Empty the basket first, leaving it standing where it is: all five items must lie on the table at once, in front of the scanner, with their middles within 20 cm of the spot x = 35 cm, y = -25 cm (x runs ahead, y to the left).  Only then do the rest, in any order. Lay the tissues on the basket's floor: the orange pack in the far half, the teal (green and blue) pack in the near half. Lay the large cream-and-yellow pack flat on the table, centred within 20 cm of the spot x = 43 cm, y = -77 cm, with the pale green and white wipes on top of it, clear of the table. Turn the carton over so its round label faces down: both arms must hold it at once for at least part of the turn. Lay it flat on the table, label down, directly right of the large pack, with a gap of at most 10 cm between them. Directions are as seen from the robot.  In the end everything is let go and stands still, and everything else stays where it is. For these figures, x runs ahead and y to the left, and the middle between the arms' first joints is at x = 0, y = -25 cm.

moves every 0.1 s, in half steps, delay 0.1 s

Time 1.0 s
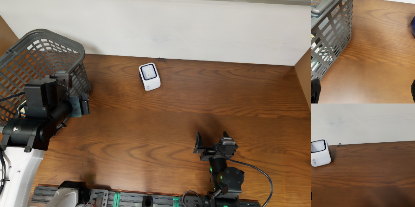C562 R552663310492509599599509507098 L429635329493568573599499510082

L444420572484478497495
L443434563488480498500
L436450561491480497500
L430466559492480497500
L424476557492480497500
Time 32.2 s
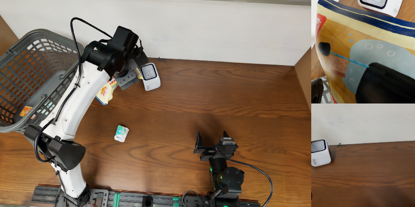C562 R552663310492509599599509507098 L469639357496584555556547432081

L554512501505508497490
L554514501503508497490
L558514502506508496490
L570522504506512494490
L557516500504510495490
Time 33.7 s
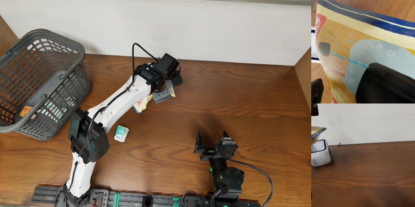C562 R552663310492509599599509507098 L503668359509586550540542419081

L570530500506520496490
L556522496503516497490
L554526495503518497490
L555526499506518496490
L563536500506522496490
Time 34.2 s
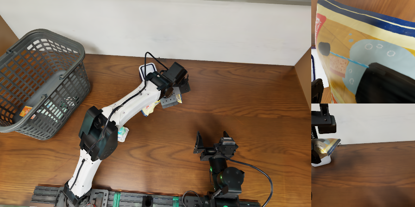C562 R552663310492509599599509507098 L512678359514586548533542415081

L550526496503518499490
L544534494500520500490
L542530499503520497490
L543528504506522496490
L539528498503520499490
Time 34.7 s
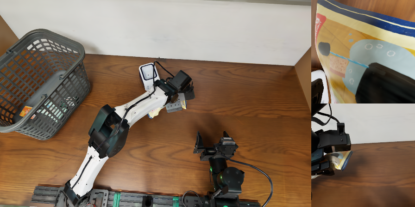C562 R552663310492509599599509507098 L519691359518587546524541412081

L531512496503516499490
L526504498504512495490
L525492502507510492490
L521494501506508494490
L517494499506506496490
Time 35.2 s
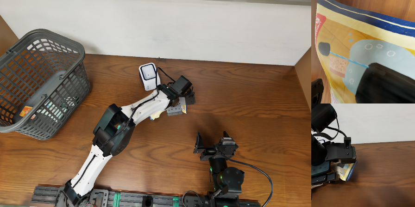C562 R552663310492509599599509507098 L522698359519588543519540410081

L516494501506504496490
L516494501506504496490
L516494501506504496490
L516496501506504496490
L516496501504504495490
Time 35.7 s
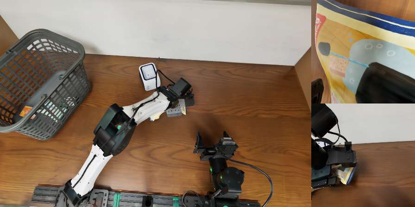C562 R552663310492509599599509507098 L521702359520588544518541410080

L516494501504504495490
L517494499504504495490
L515494499503504497490
L515494499503504497490
L515494499503504497490
L515494499503504497490
L511494497
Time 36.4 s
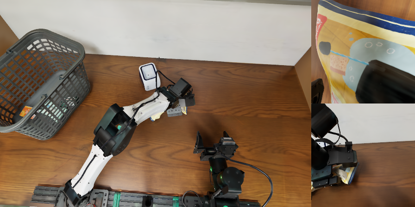C562 R552663310492509599599509507098 L522702359521587545518542411080

L508496496
L508496496
L507496498
L505496497
L505496497
L505496497
L504496499
L504496499
L504496499
L504496499
L502496501
L502496501
L502496501
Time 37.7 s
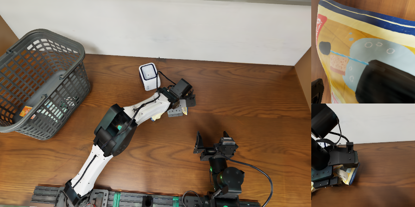C562 R552663310492509599599509507098 L523702359521587545517542411080

L502496501
L502496501501500498519
L502496501501500498519
L499496502501500498512
L493496508
L489496509
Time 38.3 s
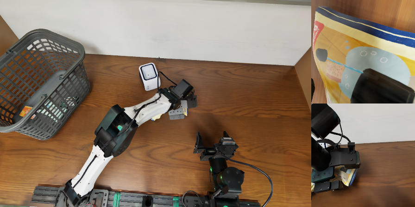C562 R552663310492509599599509507098 L525702358523587544516541410097

L489496509
L487476500504496499500
L484456491508498496500
L481438481510498495500
L480418479511498491500
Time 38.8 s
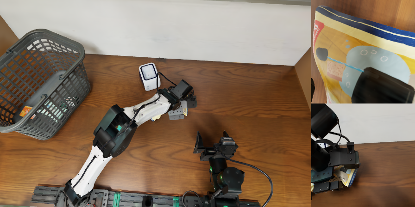C562 R552663310492509599599509507098 L525701357524586544516542411097

L481410481512496489500
L480414479511494491500
L469416479499480491500
L458414480488468492500
L444406492485458489500
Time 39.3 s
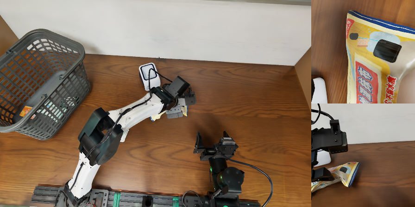C562 R552663310492509599599509507098 L520686352527584547522543412097

L441384512489452482500
L424370525492446479493
L411368534493444477493
L401376532493446477491
L398384529492448479495
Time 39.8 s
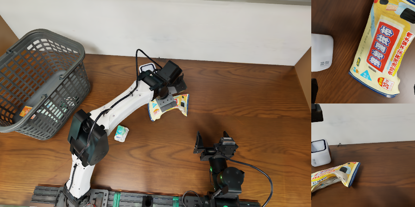C562 R552663310492509599599509507098 L506670353517589543549530418090

L393390525492448479500
L389390524495448477500
L399402517501454479500
L411414513504462482500
L422424506503466484500
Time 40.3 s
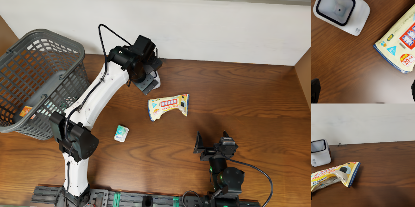C562 R552663310492509599599509507098 L484653358511591541576519437086

L444442503502476488500
L441444501504476489500
L433442499503474491500
L418436500504470489500
L434442501508476490500
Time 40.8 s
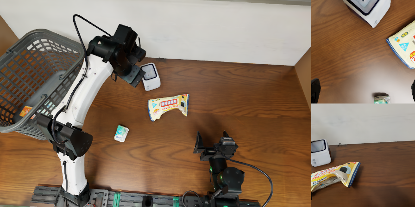C562 R552663310492509599599509507098 L471646360509591541586513451086

L434446497508476490500
L431448492505476491500
L416442493505470491500
L434448497507476492500
L434450495509476492500
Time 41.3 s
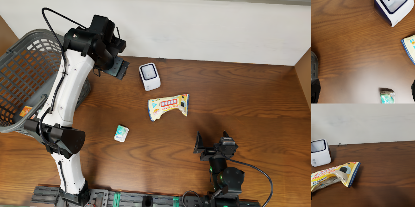C562 R552663310492509599599509507098 L457639361506590543594510467086

L430456489507476492500
L413452488507470492500
L432452488509476492500
L433454486509476492500
L429458485509474492500
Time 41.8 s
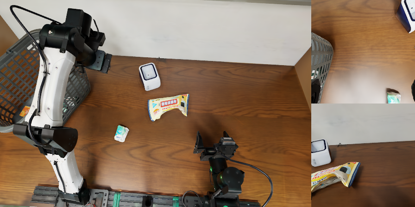C562 R552663310492509599599509507098 L443634362502589546598506483086

L413458484509470492500
L434462484508476494500
L436464483508476494500
L430468481506474494500
L411468481507468492500
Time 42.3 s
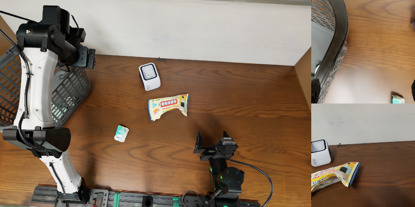C562 R552663310492509599599509507098 L429631361498588548600503500086

L436470483508476494500
L439476482506476494500
L433480480506474494500
L418482481506468494500
L412490479504464493500
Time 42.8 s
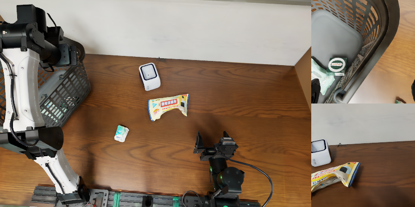C562 R552663310492509599599509507098 L414629360492587549598499518086

L414498480503464492500
L418502481503466492500
L420516480498466493500
L423532479494464492500
L429542479491466491500
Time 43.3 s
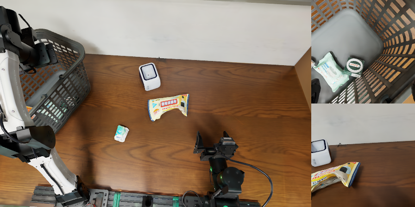C562 R552663310492509599599509507098 L398628358485586549592495538086

L430554477488466492500
L429562479486464491500
L436570477484466492500
L439576475482464492500
L442590472477464492500
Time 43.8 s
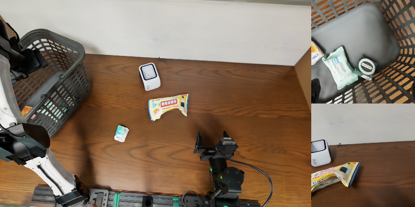C562 R552663310492509599599509507098 L386635355481588543582491556086

L444590473477464492500
L451600471473464493500
L457604471473466493500
L461602470473466493500
L469576473478474495500
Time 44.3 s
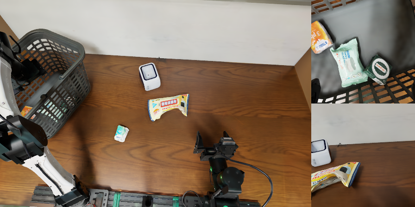C562 R552663310492509599599509507098 L378651351480594528568493573086

L475568475480478497500
L480562479482480498500
L484564478482480498500
L484564478482482498500
L484556478484484499500
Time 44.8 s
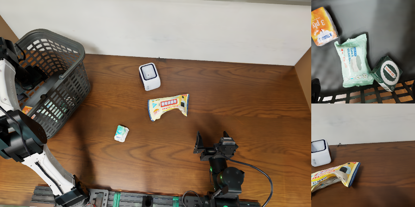C562 R552663310492509599599509507098 L376660350480596519559496581086

L485550480483488501500
L485548480485488501500
L485548480485488501500
L488548479484490499500
L487544481484490499500
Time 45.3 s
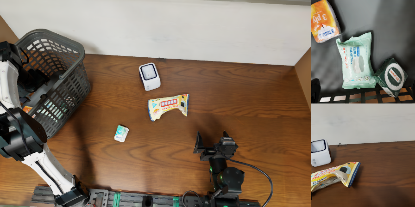C562 R552663310492509599599509507098 L375664349480597515554498584086

L487540481485492499500
L487534481487494502500
L487528481487494502500
L489526482489494503500
L489526482489496503500
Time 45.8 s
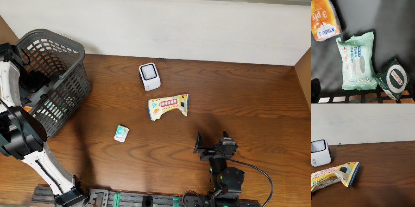C562 R552663310492509599599509507098 L375667349481597513553499585086

L489526482489496503500
L490520486491496501500
L492514491494498500500
L496508494
L499504496
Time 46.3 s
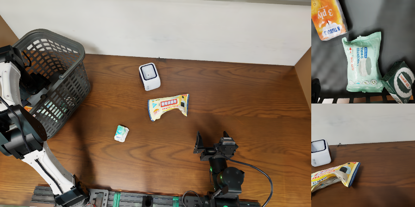C562 R552663310492509599599509507098 L374669347480597509551503586086

hold
hold
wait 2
L506528496493498489500
L509558492488494479500
L511582493485492470500
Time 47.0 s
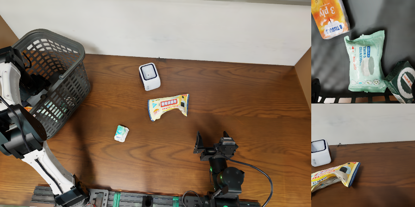C562 R552663310492509599599509507098 L373672346481598505551505586086

L516588497486490466500
L516554503496492475500
L514544509502494482500
L513536511504494487500
L515546507501494485500
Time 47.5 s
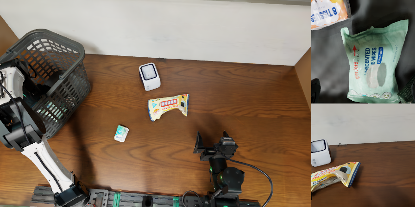C562 R552663310492509599599509507098 L374687343496600494547507588086

L513546506499496485500
L510540508501496490500
L508532509504498493500
L508524507504498493500
L508520507504498493500
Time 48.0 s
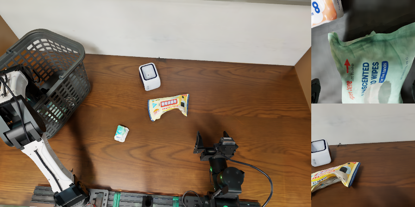C562 R552663310492509599599509507098 L375695343500600492546507588086

L508520507504498495500
L508522507502498494500
L508518507502498494500
L508516509504498495500
L508512509504498495500
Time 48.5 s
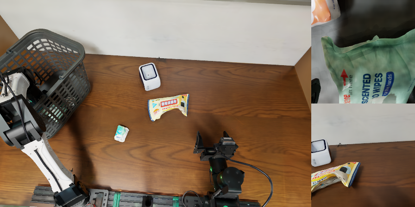C562 R552663310492509599599509507098 L375698343501600492546506589086

L508510509504498495500
L508508509
L508506509504498495493
L508506509504498495493
L508506509503498497486
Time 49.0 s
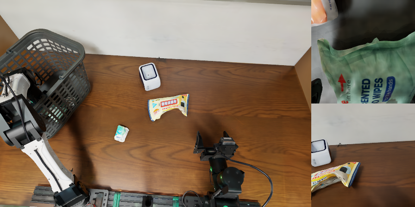C562 R552663310492509599599509507098 L375699343502600492546506589081

L508506509503498497486
L506504506503498497486
L506504502501500498486
L504502501501500498486
L506502502501500498486
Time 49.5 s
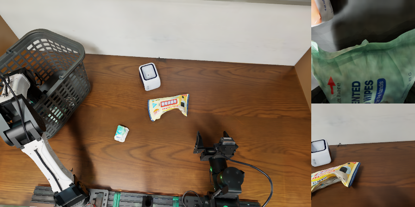C562 R552663310492509599599509507098 L376699343503600494545505589059

L506502502501502498486
L504502501501500498493
L504502501501500498493
L504502501501500498493
hold
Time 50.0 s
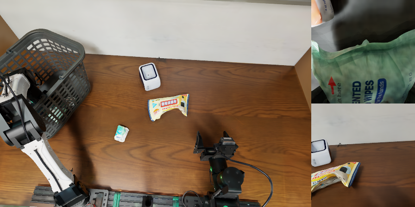C562 R552663310492509599599509507098 L376699343503600494545505589059

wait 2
L501460503509502505490
L501418504518502510490
L496372507524506516490
L487328513530510525490
L483350513525510525490
L477338524530514529490
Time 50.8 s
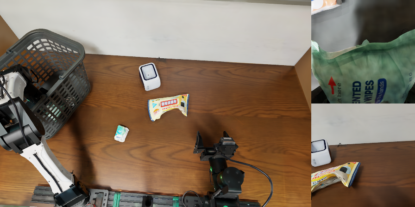C562 R552663310492509599599509507098 L377689343501600500545499589059

L480330523529516533490
L482356517524514529490
L484336518531514533490
L485322512532516536490
L487350508525514533490
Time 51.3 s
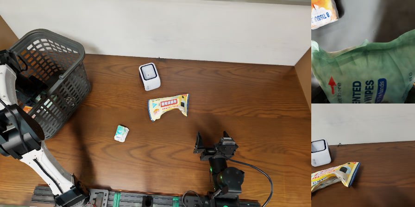C562 R552663310492509599599509507098 L376670346494599512551492586059

L491332508530516537490
L497322501531516540490
L494350498526512536490
L506334494530514537490
L517324487531518540490
